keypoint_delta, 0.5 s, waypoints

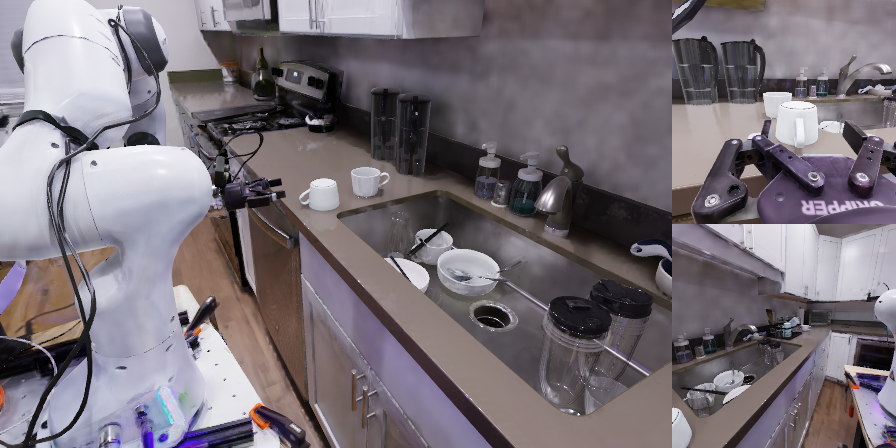R -153 404 1012, 97 -9 24, 24 0 -97, 88. Camera 471, -1 46 89, 100 2 0

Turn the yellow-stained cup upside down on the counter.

done
